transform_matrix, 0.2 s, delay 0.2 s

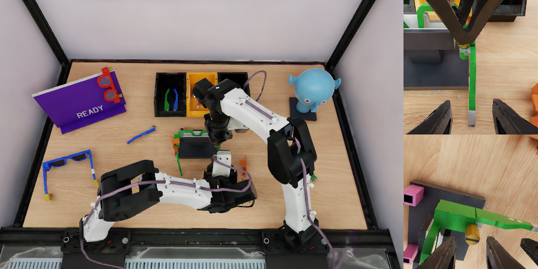R 312 -65 106, -2 0 -100, -95 -30 1, 27. L 235 -76 74, 87 -3 -49, -2 -100 3, 36. Camera -164 -6 964, 50 -1 -87, 0 -100 1
right matrix: 0.296 -0.955 -0.016 0.312 -0.955 -0.296 0.003 -0.065 -0.008 0.014 -1.000 0.106; gripper: 0.027
left matrix: 0.493 -0.019 0.870 0.235 0.018 -0.999 -0.032 -0.076 0.870 0.031 -0.493 0.074; gripper: 0.036

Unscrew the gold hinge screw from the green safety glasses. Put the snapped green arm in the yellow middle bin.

right matrix: 0.308 -0.951 -0.022 0.311 -0.951 -0.308 -0.001 -0.068 -0.006 0.021 -1.000 0.097; gripper: 0.026
left matrix: 0.494 -0.035 0.869 0.235 -0.013 -0.999 -0.033 -0.077 0.870 0.005 -0.494 0.065
